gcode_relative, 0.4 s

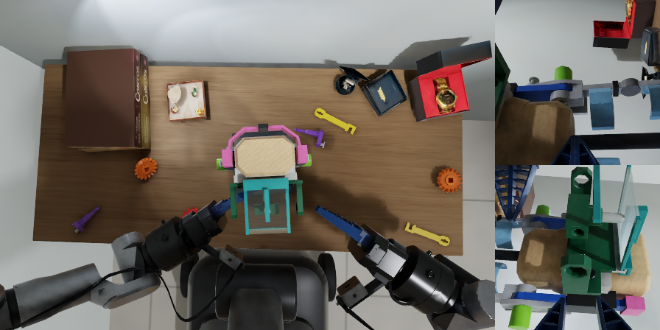R 249 -107 263, 55 84 -2, -7 7 99, 21. L 282 24 176, 53 -84 7, 9 -2 -100, 0. Camera 292 5 858, 6 4 -100, 1 -100 -4

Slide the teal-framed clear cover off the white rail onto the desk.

T1 G91 G1 X-1.1 Y-0.1 Z3.7 A-2.4 B-3.1 C0.8 S20.8
T2 G91 G1 X-6.0 Y14.1 Z12.4 A-1.0 B-3.5 C0.9 S0.0
